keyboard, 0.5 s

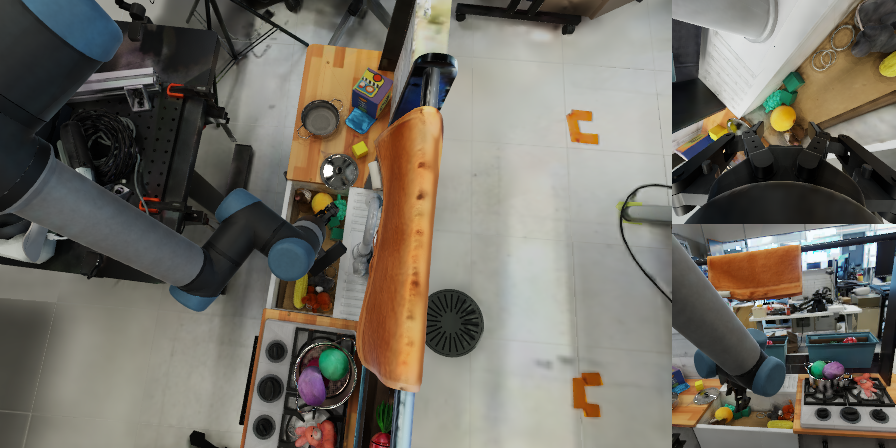R -45 911 207, 12 88 46, -74 39 -54, 69. Camera 922, 0 98 21, 100 0 0

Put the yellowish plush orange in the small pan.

> d1 f9 w6
